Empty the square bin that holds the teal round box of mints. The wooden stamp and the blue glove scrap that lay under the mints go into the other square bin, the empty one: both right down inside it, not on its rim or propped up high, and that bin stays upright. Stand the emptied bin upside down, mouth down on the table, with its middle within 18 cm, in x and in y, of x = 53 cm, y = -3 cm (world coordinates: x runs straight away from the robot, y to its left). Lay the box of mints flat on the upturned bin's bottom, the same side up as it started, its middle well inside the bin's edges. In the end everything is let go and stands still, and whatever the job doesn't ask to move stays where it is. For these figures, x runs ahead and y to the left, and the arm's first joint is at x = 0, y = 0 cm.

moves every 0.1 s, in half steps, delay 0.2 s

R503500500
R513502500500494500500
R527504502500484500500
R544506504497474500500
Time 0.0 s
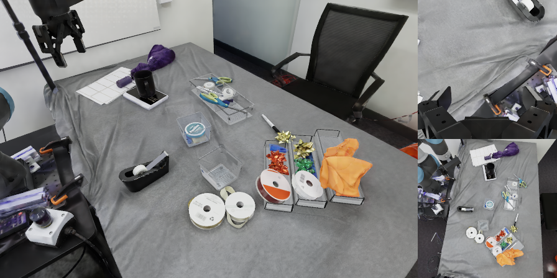C543 R406568400498600500487500401085

R563510504497464500500
R581516504497454500500
R598522506496444502500
R614530506496436502500
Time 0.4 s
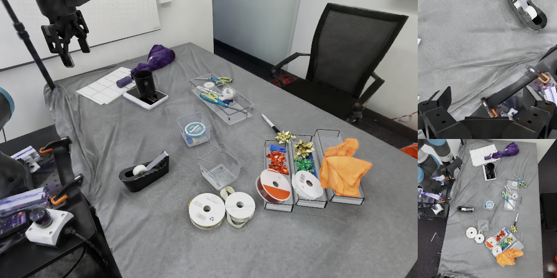C543 R411568401498600499496499400085

R628538508496428502500
R639546507495422503500
R648556506495418503500
R654566506495414503500
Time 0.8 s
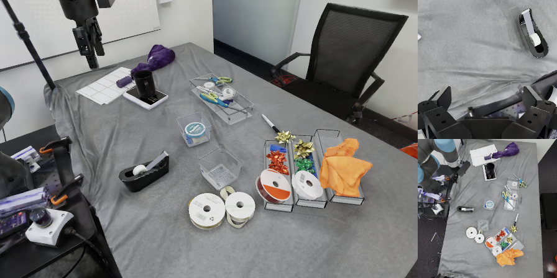C543 R424571402498600497522498402085

R655576504493412505500
R655584504495412506500
R651592503495412506500
R645598504493412508500
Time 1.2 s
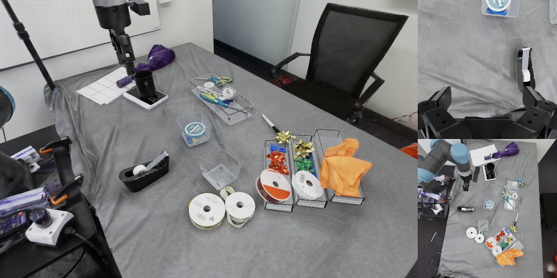C543 R442578402498600495554496416085

R638604503493416508500
R629606501495420509500
R619604500495424509500
R606600499496432507500
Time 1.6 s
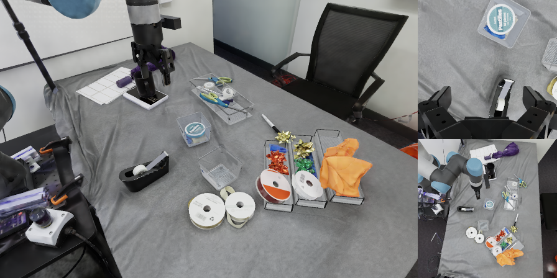C543 R459589403498600492581496441085

R591592499496438507500
R576582497498448506500
R559568498498458506500
R542550497497470503500
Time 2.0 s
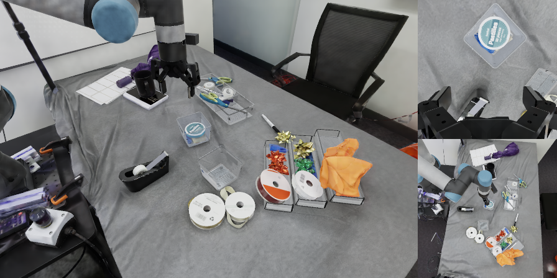C543 R472601403498599489595498467085

R528534498497482503500
R515520497499490502500
R507512498
R504506498
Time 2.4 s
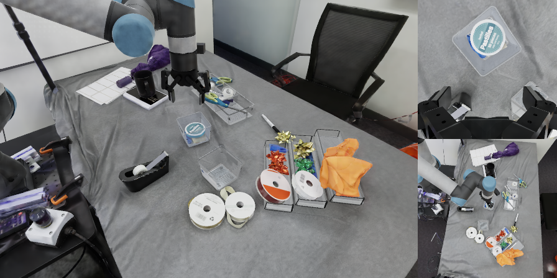C543 R478607403498599488598500481085

R501504498
R501504498
hold
hold
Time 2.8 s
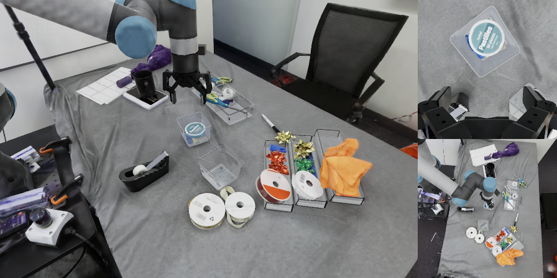C543 R479608403498599488598500483085

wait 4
R498504499497498500500
R496516499490494499500
R493532496479488497500
R487552494464478496500
R482568493450470494500
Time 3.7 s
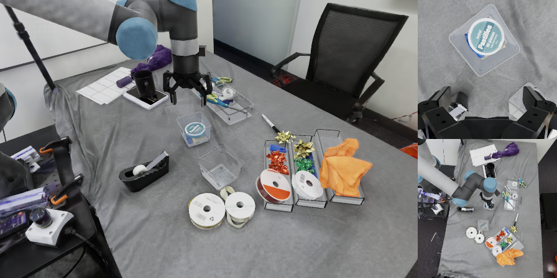C543 R479609403498599487599500483085

R478576492437464490500
R476576495427458487500
R473568501421454485500
R471554506416452481500
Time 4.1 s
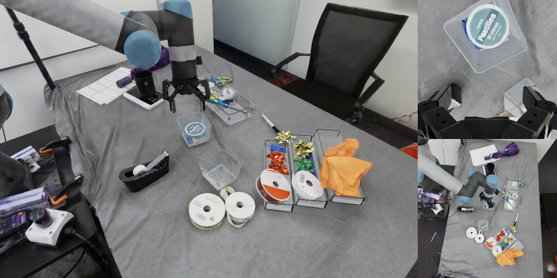C543 R478616401503595468600495495085

R470540514415452479500
R469524521419452478500
R468510528425456477500
R467500532433460479500
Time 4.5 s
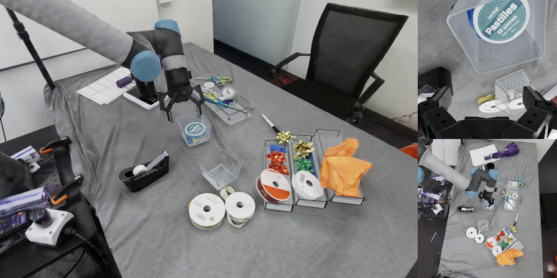C543 R475623401519578441598489517085

R470494532445468481500
R475492526459476486500
R481494518474484491500
R487498512484490494500
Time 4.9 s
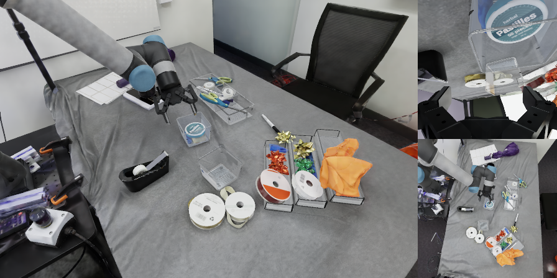C543 R472624405536557426593488536085

R491500508491494498500
R492502503
R493502502
R494502500
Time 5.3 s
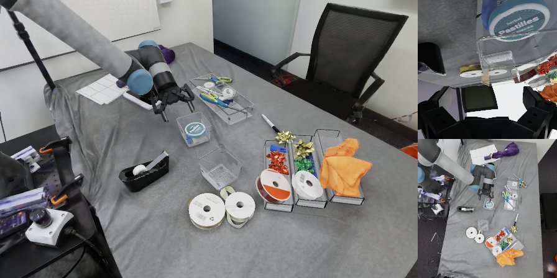C543 R471623406542549423590488541085

R497502500
hold
hold
hold
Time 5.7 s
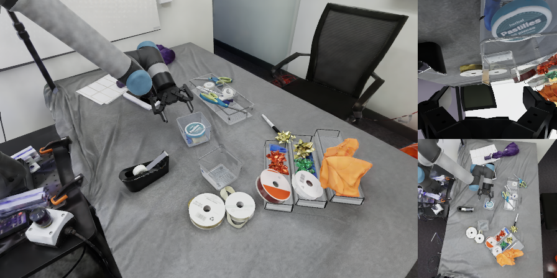C543 R470623406542548423590489542085

hold
R503510497500500500460
R504516493500500500460
R505524491500500500460
R505526488
R506526487500502500460
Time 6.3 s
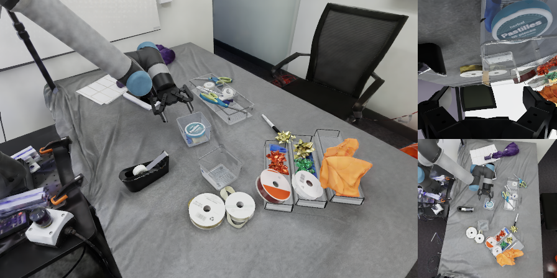C543 R470624406542548423590489543078

R506526487500502500468
R505522488500502500480
R505520491500500500480
R504518493500500500493
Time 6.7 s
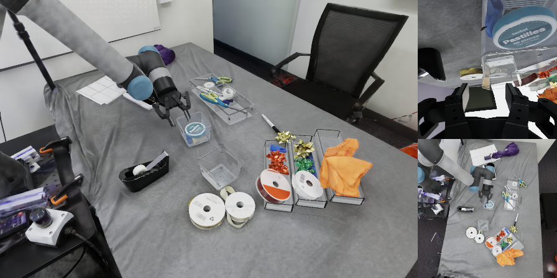C543 R471627405542548423590489542039

R502518494
R501518496
R501516496
R501514496
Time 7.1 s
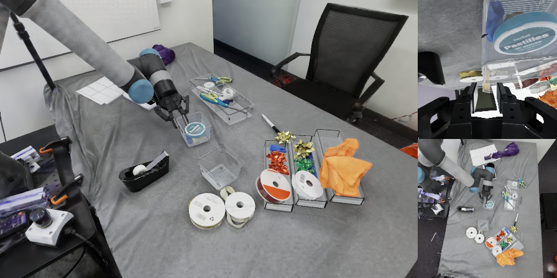C543 R471629405542548423590489542025

R501514496
R501512496
R501510496
R500510497
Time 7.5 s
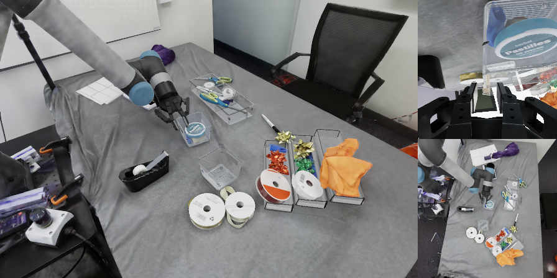C543 R471631404542548423590489542025

R501510498
R501510498
R501508498
R503508497
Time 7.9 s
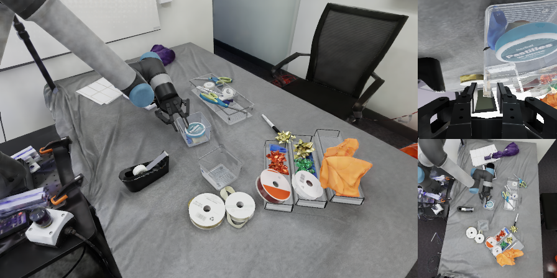C543 R471632404542548423590489542025

R503508497
R503508497
R503508497
R501508498
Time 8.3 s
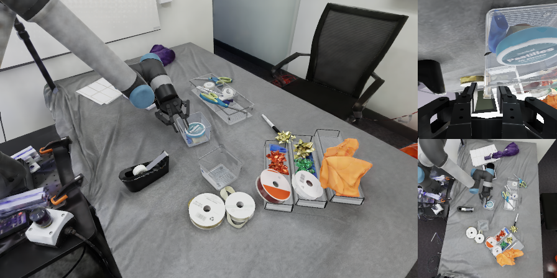C543 R471633404542548423590489542025

R501506498
R501504498500500500475
R501502498500500500475
R501500498500500500475
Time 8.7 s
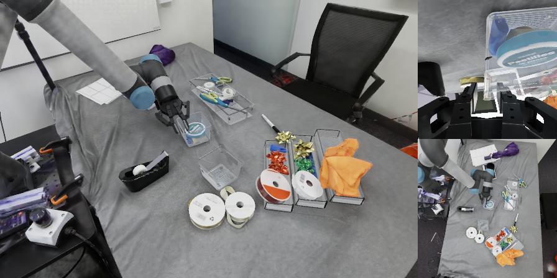C543 R471634404542548423590489542025

hold
R501500498500502500489
hold
hold
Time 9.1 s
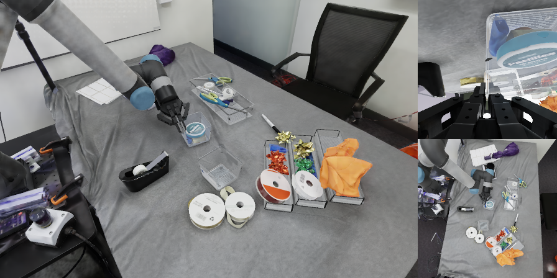C543 R471635404542548423590489543003

hold
hold
hold
hold
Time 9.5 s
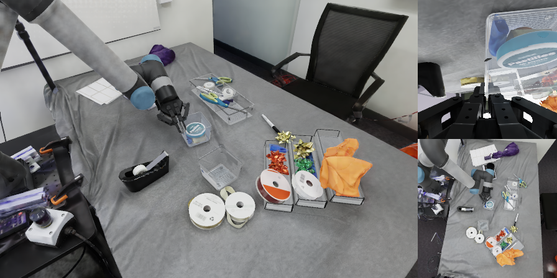C543 R471635404542548423590489542003

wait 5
R499488502506498502497
R496478505509496505497
R495466506513494506497
R493456508518494507497
R492454509518494507497
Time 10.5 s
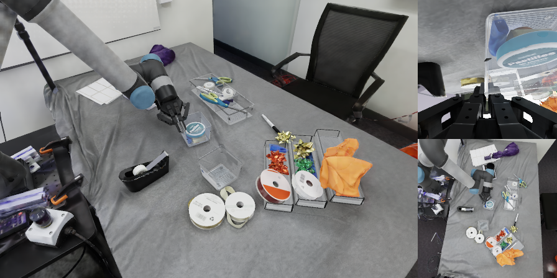C543 R471634404541550424590490542003

R491460511526490512497
R490468515535486517497
R486476519543480524497
R485482524549478526497
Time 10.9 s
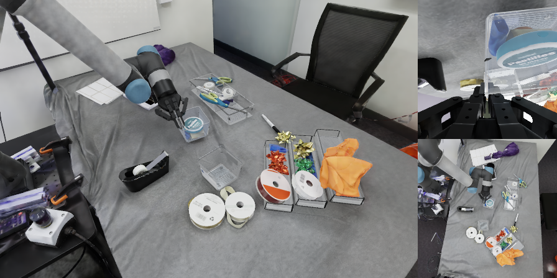C543 R470630405541557429589490544003

R481486528552476529497
R478490531553476530497
R478494534552478534497
R477496536550480538497
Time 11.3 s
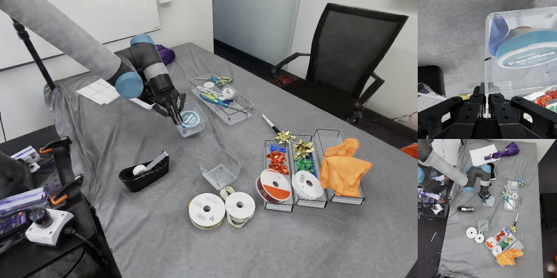C543 R468629407539574445587491549003

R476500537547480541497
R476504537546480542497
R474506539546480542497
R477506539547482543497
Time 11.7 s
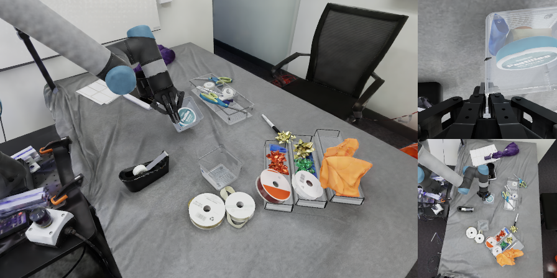C543 R465629411529589465583494555003

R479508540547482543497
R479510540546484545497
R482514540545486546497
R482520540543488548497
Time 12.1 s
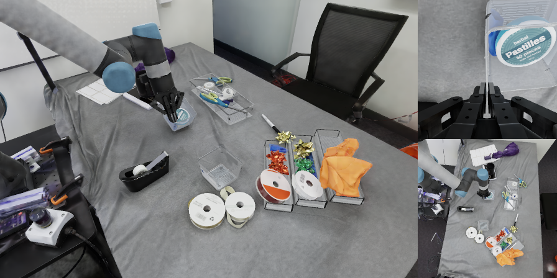C543 R462631415514598484580499560003

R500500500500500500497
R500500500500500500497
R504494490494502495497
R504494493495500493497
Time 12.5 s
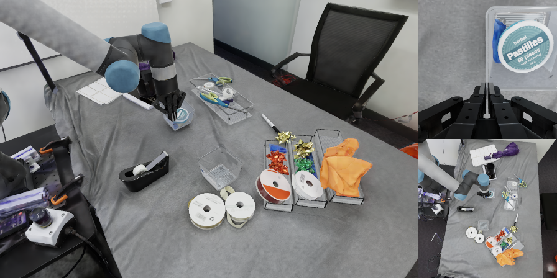C543 R461632418503600495578501563003

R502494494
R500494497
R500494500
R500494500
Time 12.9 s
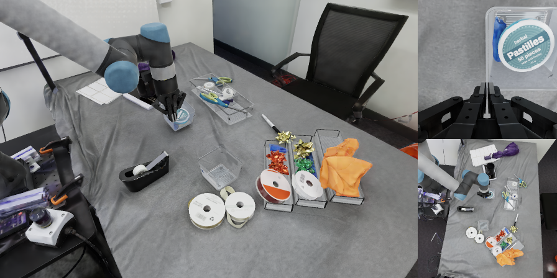C543 R462632416504600493578501562003

R500494500
R499496502
R500496503
hold
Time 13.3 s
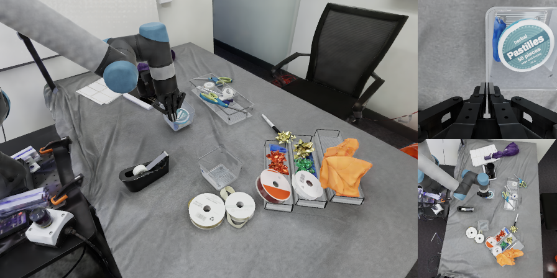C543 R462631416505600493578500563003

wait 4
R499500504494502498497
R496498507488502495497
R494498513481502491497
R491498516477502490497
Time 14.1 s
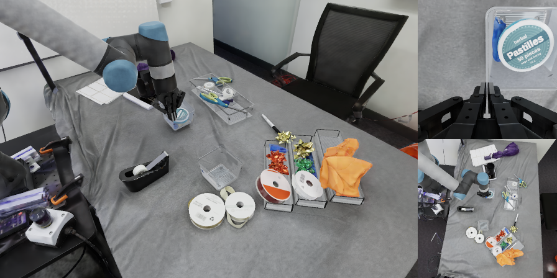C543 R462631417506600492578500563003

R493498518475500489497
R493498518475500489497
R494500516478500492497
R494502513481500491497
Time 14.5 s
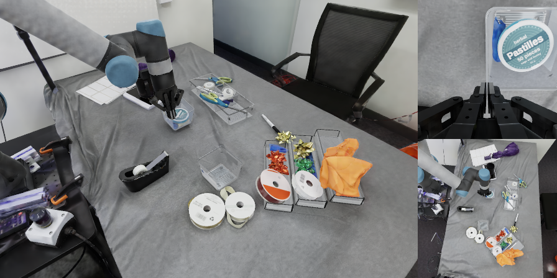C543 R461630418510598484578503562003

R495502509487500494514
R498504506491500495511
R500504503494500498511
R502504501497502500511
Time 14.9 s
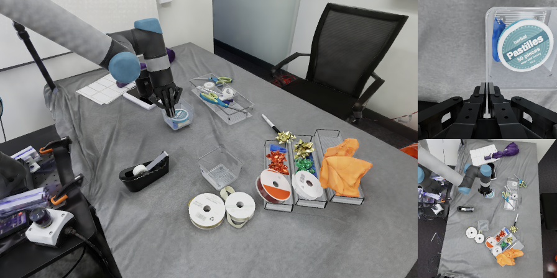C543 R460629420513596476578505562003

R500504500
R500504500
hold
hold
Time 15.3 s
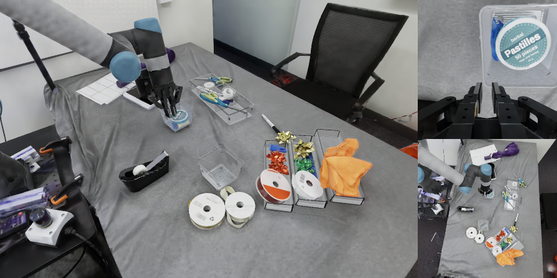C543 R460630420514596474579505562014

hold
hold
hold
R497488503498498496521
R495476506497498495521
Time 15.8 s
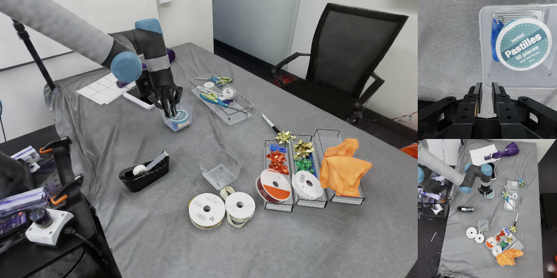C543 R460630420513596474579506561014

R493466508495498490521
R492458509494498489521
R489464509494498489508
R489472509494498489500
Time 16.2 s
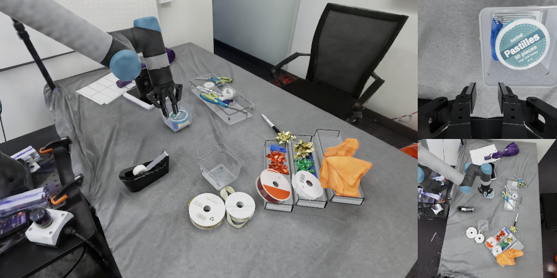C543 R460628421515595473579505562031

R491480508494498492500
R491486508494498492500
R492488506495498493500
R492490506495498493500
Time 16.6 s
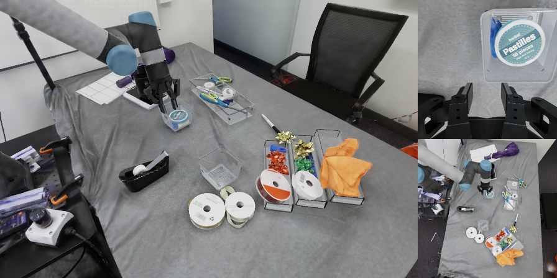C543 R459625422519594471578504562035

R493490505497498495500
R493492505497498495500
R493492505497498495500
R493492505497498495500
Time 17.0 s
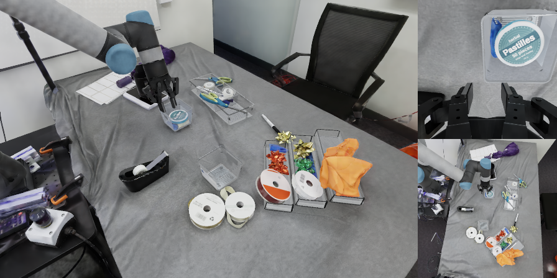C543 R458624423521593469578503563035

R493492505497498492500
R493492505497498492500
R493492505497498492500
R493492505497500495500
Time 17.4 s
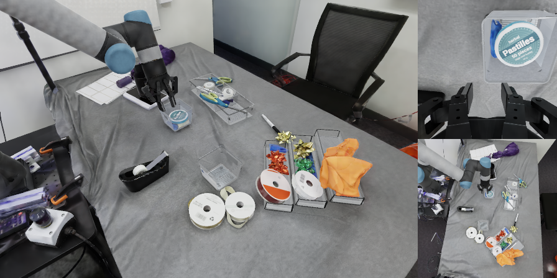C543 R457624424523592468577502563035

R493490505497500495500
R495492503
R496492502
R497494500
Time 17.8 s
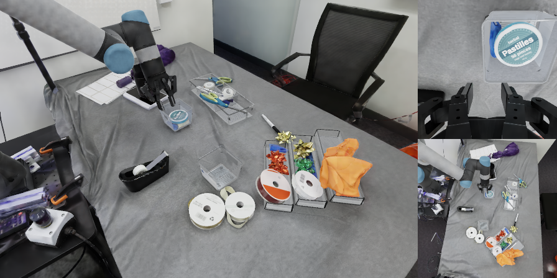C543 R457623424526591467577501564035

R497494500
R497496500
R499496502
hold
hold
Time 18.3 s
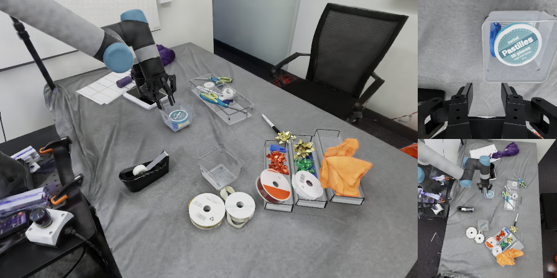C543 R457623425526590466577501563035

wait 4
R503504500497498497500
R507510501489494488500
R512518505480490475500
R512524508469484463500
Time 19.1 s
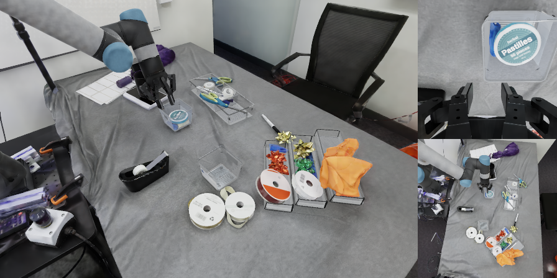C543 R457622425527590466577501564035

R508524512459482449500
R497518516454482440500
R483508517454482434500
R468496515458484435500
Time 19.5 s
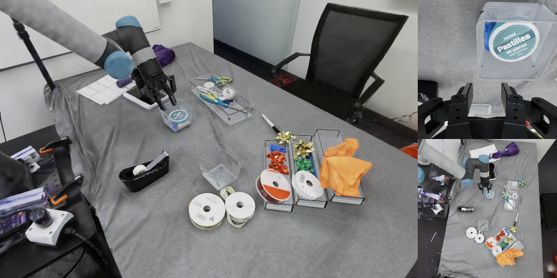C543 R458624426542581458573497568035

R461490511463488442500
R462488507473492455500
R470492504481496470500
R480496501489498482500
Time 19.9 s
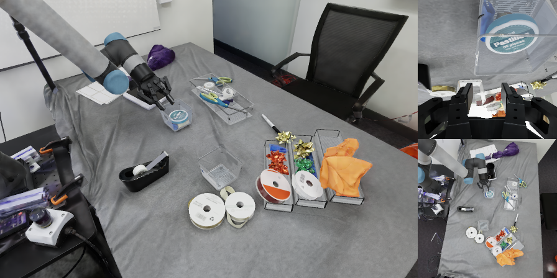C543 R456624428564558450567491574035

R489500501494498492500
R493504499
R496504499
R498506499
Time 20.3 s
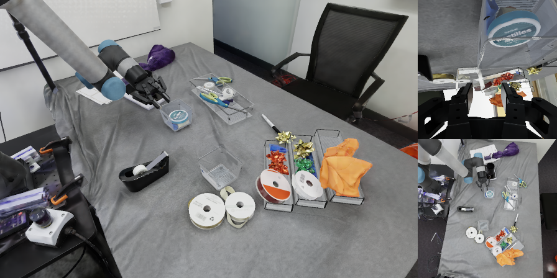C543 R453622428570549448565488575035

R498506499
R500504500
hold
hold
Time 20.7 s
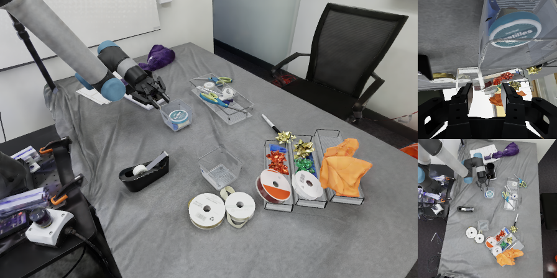C543 R453623428570548448564489576035

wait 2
R504508498
R507516495
R509522492
R511526491
R511526491
